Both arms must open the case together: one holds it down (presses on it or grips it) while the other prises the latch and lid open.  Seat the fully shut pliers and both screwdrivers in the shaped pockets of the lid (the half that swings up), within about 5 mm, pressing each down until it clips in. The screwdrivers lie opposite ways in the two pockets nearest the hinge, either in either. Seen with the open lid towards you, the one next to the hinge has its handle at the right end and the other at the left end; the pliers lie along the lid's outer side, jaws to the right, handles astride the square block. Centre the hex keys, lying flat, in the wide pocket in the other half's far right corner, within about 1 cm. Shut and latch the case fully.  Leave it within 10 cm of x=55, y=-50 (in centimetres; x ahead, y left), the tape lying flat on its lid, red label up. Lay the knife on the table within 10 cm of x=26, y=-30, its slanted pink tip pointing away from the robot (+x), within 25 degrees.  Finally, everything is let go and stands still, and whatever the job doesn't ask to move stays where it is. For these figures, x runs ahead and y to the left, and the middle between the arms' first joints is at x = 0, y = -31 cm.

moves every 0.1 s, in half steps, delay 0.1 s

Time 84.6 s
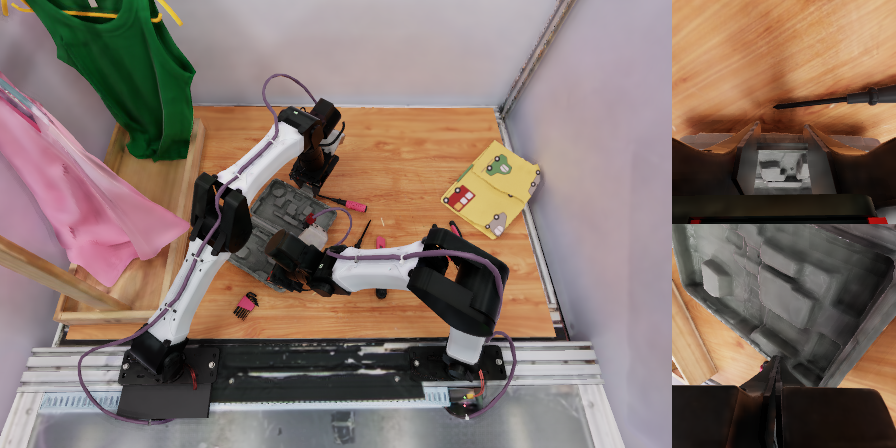C562 R467703326451576542575562477000 L487705385509598520587502451039

R506534494496498491500
R507534492496498491500
R511534490496498491500
R511534490495498490500
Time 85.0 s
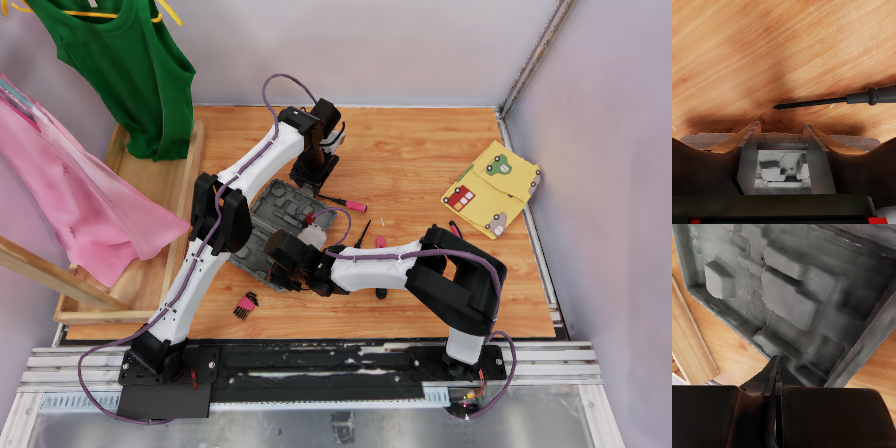C562 R467703326450576542575562477000 L487705385509598520587502451039

R514532488495498490500
R517534487495498490500
R518534485495498490500
R518534485494498487500
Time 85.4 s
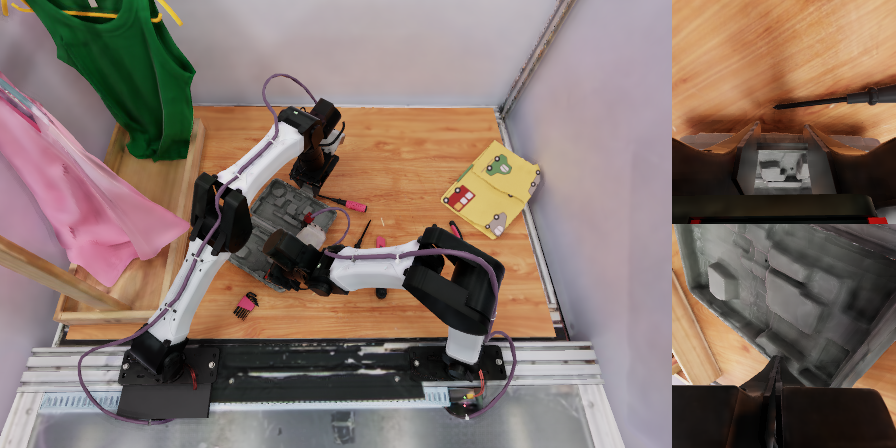C562 R466703327450575543574563477000 L487705385509598520587502451039

R536510475494498487500 L501498498
R554488465494498487500 L502500497497500501490
R562480460494498487500 L502502497
R576462455495496490500 L500502496
R572442455496496495500 L497510493
R562440463 L495516490495504504490
